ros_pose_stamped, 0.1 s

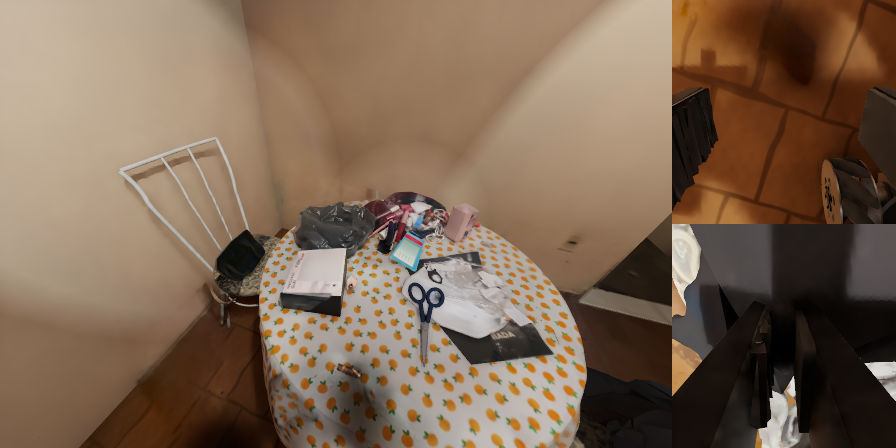R 427 -750 -165, 13 -6 -99, 64 -76 13, 9. L 404 448 -397, 23 1 -97, -2 -100 -1, 72. Base. Camera 364 1 510, 80 2 -60, 2 -100 0
right_pose: {position: {x: 0.4270, y: -0.7500, z: -0.1650}, orientation: {x: 0.936, y: 0.343, z: 0.053, w: 0.050}}
right_gripper: {position: 0.0088}
left_pose: {position: {x: 0.4037, y: 0.4479, z: -0.3975}, orientation: {x: -0.993, y: 0.011, z: -0.116, w: 0.005}}
left_gripper: {position: 0.0720}
base: {forward: 0.0000, left: 0.0000, turn_left: 0.000}

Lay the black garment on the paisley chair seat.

right_pose: {position: {x: 0.4270, y: -0.7502, z: -0.1653}, orientation: {x: 0.937, y: 0.343, z: 0.053, w: 0.050}}
right_gripper: {position: 0.0000}
base: {forward: 0.0000, left: 0.0000, turn_left: 0.001}
